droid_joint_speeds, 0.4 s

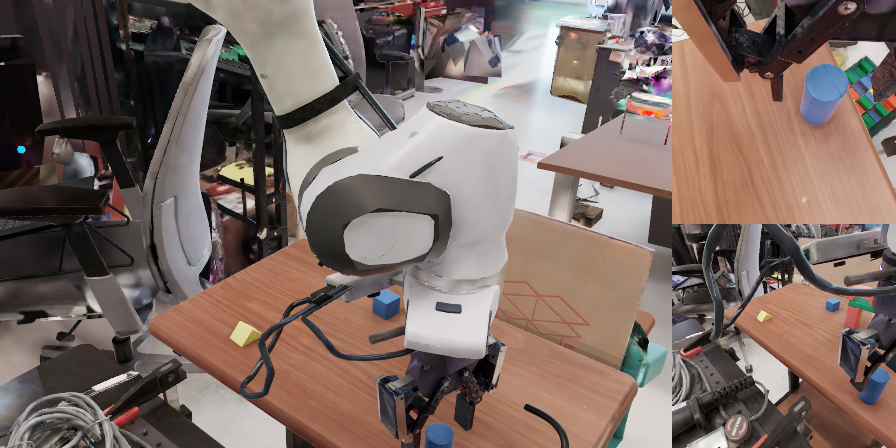R joints 8 24 -23 -137 25 158 69, 467 -160 58, 1 1 -100, -96 27 0, 68. Camera 52 -398 546, 66 60 -46, 67 -74 0

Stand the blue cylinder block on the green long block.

[0.01, -0.02, -0.01, -0.04, 0.00, 0.02, 0.00, 0.27]
